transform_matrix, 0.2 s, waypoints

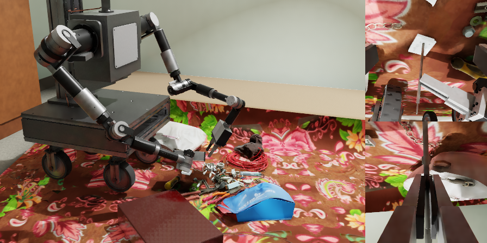R 349 134 94, -28 83 -49, -95 -29 4, 3. L 439 180 122, -47 -22 -86, 42 -91 1, 67. Camera 944 -1618 967, -32 88 -34, 94 34 0
right matrix: 0.108 -0.955 -0.278 0.349 -0.477 -0.295 0.828 0.134 -0.872 0.043 -0.487 0.094; gripper: 0.003
left matrix: 0.781 0.416 -0.465 0.439 0.355 -0.909 -0.218 0.180 -0.513 0.005 -0.858 0.122; gripper: 0.067

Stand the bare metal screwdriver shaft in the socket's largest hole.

right matrix: 0.109 -0.955 -0.277 0.350 -0.477 -0.295 0.828 0.134 -0.872 0.042 -0.487 0.094; gripper: 0.025
